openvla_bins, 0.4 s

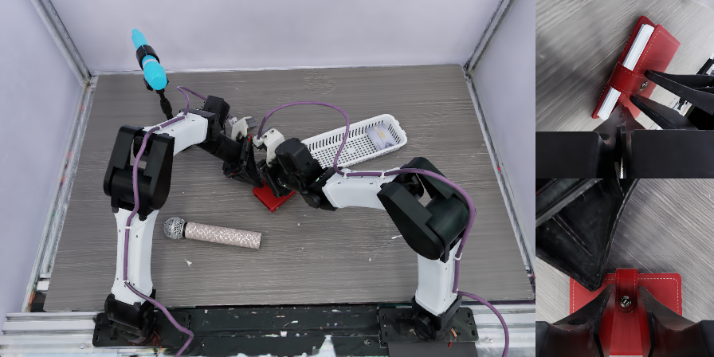R 10 0 1056, -51 -20 84, 74 -60 31, 19. L -23 6 1063, 75 42 52, 65 -30 -69, 0. Camera 960, -2 -49 -87

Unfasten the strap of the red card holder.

122 115 118 126 131 126 0 126 130 131 128 125 130 0
